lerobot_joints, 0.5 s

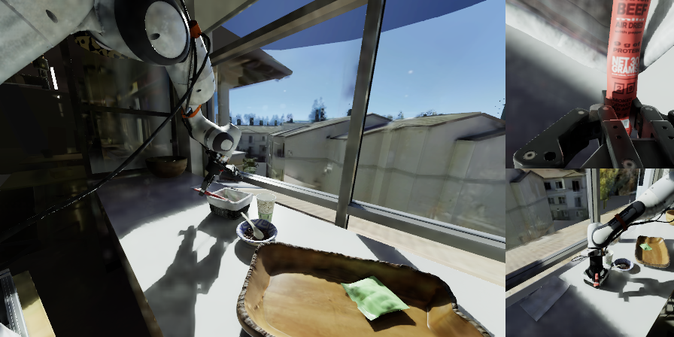R joints -21 42 31 -99 3 125 -118, 597 160 99, -25 38 -89, -85 -53 1, 20. Camera 88 -410 388, 84 49 -22, 51 -86 2
{"j1.pos": -20.6, "j2.pos": 41.7, "j3.pos": 31.5, "j4.pos": -99.3, "j5.pos": 3.4, "j6.pos": 124.6, "j7.pos": -118.3, "grip.pos": 23}

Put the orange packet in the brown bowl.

{"j1.pos": -17.7, "j2.pos": 33.7, "j3.pos": 30.0, "j4.pos": -106.2, "j5.pos": -0.3, "j6.pos": 129.6, "j7.pos": -112.1, "grip.pos": 0}
